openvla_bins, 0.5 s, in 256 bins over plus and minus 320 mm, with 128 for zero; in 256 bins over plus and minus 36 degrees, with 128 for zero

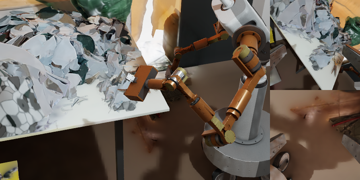R 233 -9 3233, -22 79 57, -13 -60 79, 84. L -44 -37 2027, -66 -7 74, 44 -84 31, 84. Base. Camera 1528, 0 -79 -61

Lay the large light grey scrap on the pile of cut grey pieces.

128 128 128 128 128 128 254 128 128 128 128 128 128 254 137 125 118
